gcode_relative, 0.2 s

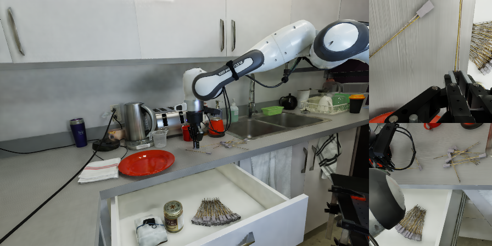R 733 25 74, -3 4 -100, -80 60 5, 11. Camera 368 707 383, 51 -83 -24, -86 -51 -7

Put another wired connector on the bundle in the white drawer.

G91 G1 X-40.2 Y42.3 Z-0.1 A0.7 B-0.1 C17.4 S0.0
